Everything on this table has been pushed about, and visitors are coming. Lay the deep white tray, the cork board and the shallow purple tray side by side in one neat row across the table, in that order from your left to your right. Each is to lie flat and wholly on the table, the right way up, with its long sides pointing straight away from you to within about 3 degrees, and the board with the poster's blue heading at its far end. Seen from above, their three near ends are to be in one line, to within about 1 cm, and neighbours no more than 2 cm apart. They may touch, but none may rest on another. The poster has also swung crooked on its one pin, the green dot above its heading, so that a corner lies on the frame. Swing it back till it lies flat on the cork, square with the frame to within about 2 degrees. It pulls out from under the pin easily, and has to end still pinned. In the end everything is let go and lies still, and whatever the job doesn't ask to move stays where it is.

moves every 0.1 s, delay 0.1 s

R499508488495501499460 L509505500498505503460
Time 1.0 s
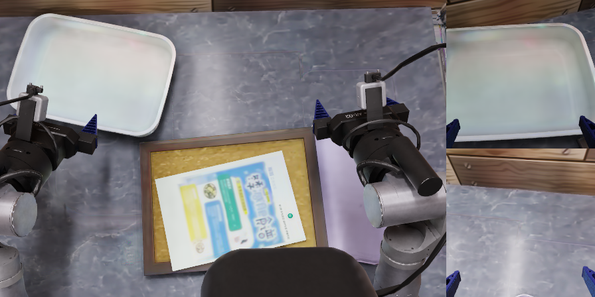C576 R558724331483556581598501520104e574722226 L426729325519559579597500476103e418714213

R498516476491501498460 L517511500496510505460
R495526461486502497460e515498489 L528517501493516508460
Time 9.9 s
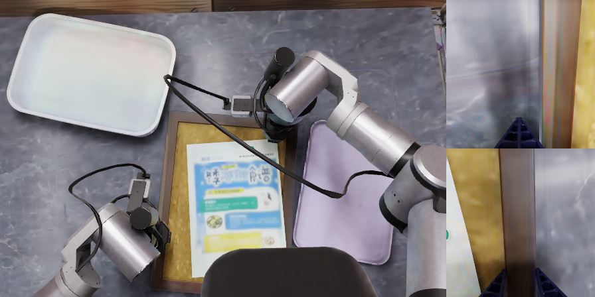C576 R526773331482598505506497600026e574685279 L459777269500599516600500494000e415712214

R493505504499494500490 L512502484498494499500e502501500
R495504502499495500490 L508501489499495500500e497498504
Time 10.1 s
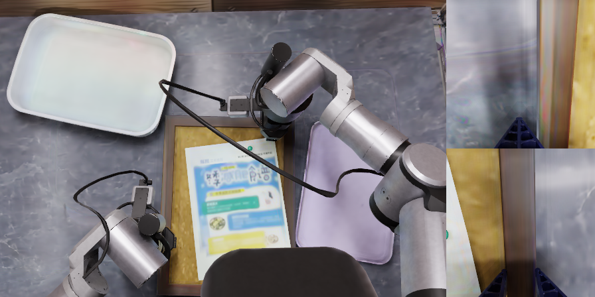C576 R524774331481598503500497600026e571685279 L462778265500599514600500500000e417713213

R496502502499497500490 L506500493499497500500
R498503501 L502500497
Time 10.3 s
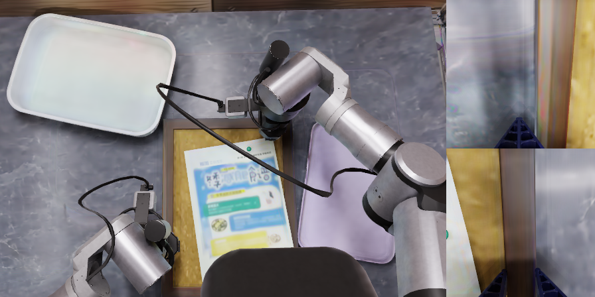C576 R523775332481598501497498600026e568685280 L463778263500599513600500503000e416713213

R499503501499499500490 L501501499499500500500
R500502501 L499501500e493495510
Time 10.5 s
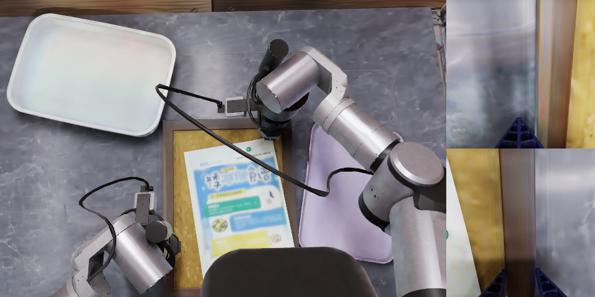C576 R523776332482598500496499600026e567685280 L464778262499599513600500504000e416713213

R500501502 L498501500e490493511
L497500502
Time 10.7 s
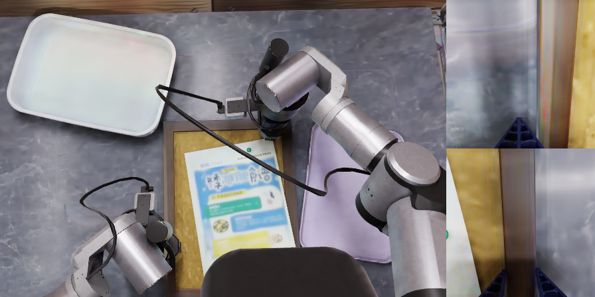C576 R523776331482598499496500600026e566685280 L464778262500599512600500504000e415712215

R499499501
hold
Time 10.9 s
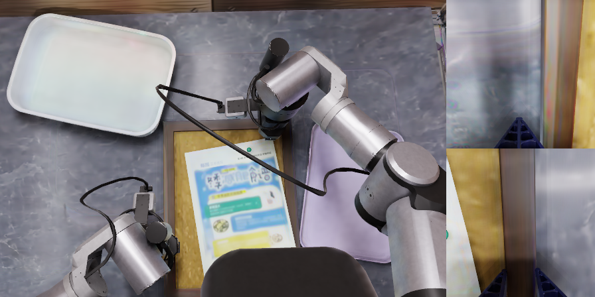C576 R523777332482598499496500600026e566685280 L463778262499599512600500504000e414711215

hold
hold
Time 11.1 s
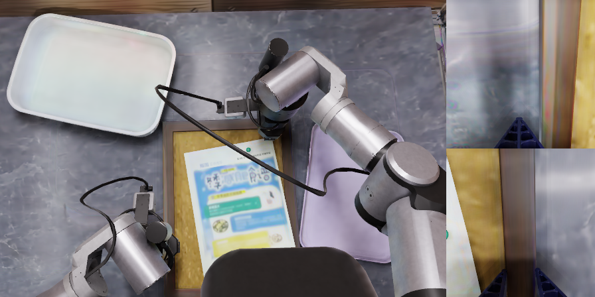C576 R523776332481598500496500600026e566685280 L463778262499599512600500504000e414711216

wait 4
L500488501501505499500
L499476502502510498500
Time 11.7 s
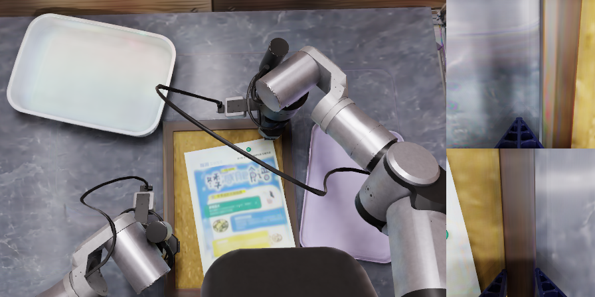C576 R523776332481598500496500600026e566685280 L463778262500599512600500502000e413710216

L507474505505516496500
L516480505507521495500e483484513
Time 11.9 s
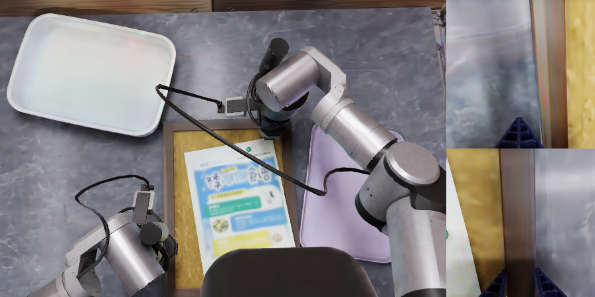C576 R523776332481598500496500600026e566685280 L463773263503599514600498493000e411708217

L525489503507523495500e488487515
L529496501506523495500
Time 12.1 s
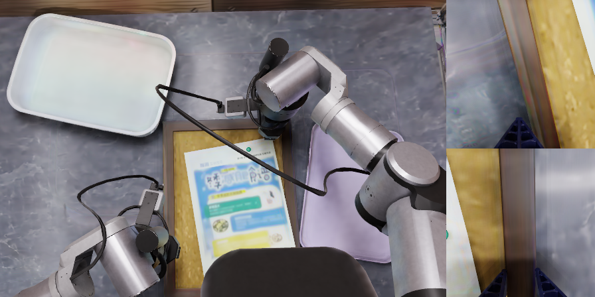C576 R523776332481598500496500600026e566685280 L467769264509598518597495478000e408706219

L532499500506523495500
L530499501506523495500
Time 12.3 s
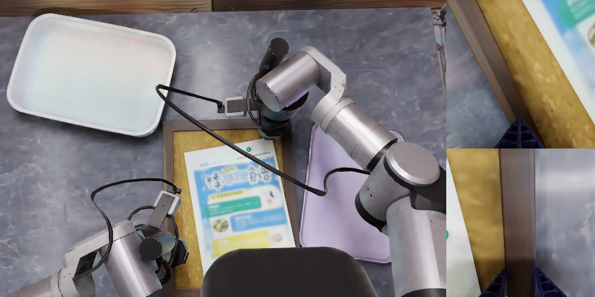C576 R523776332481598500496500600026e566685280 L474769264516597521592493461000e407705222

L532499500506523495500
L532500500506522495500
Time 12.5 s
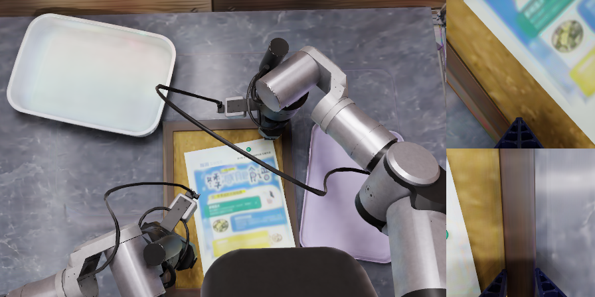C576 R523776332481598500496500600026e566685280 L480768265523595522584493446000e407705224

L536501498506522495500
Re499494503 L538501497506523495500
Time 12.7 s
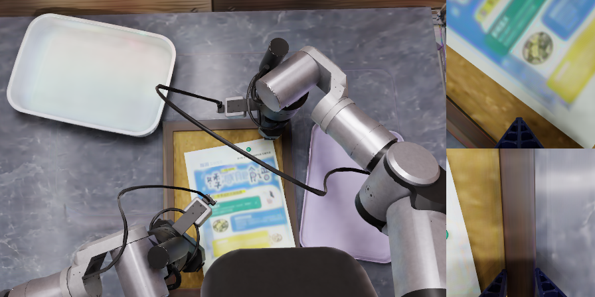C576 R523776332481598500496500600026e566685280 L487768265529593522573493433000e408705226

Re499494503 L542501495506523494500
L544502494506523494500
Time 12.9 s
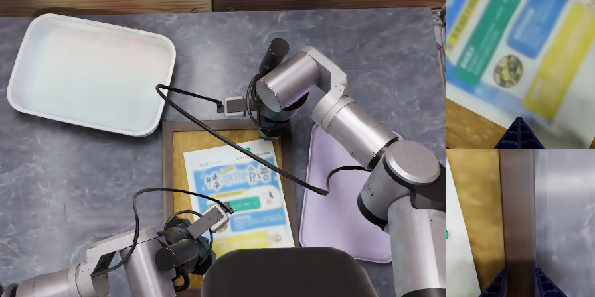C576 R523776332481598500496500600026e566684280 L495769264536591521561494421000e410706229

L543504493505521495500
L540505493505519496500
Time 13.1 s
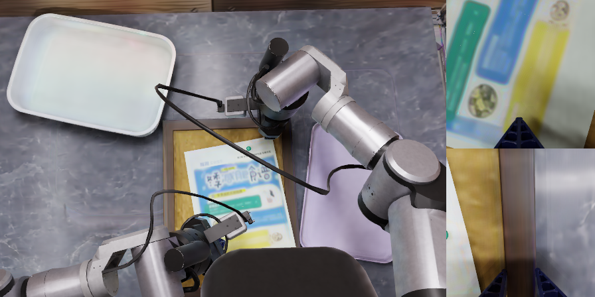C576 R523776332481598500496499600026e566684280 L504769263543589518547495412000e414708232

L531509495504515497500e517510506
L522513496503511498500e513508501
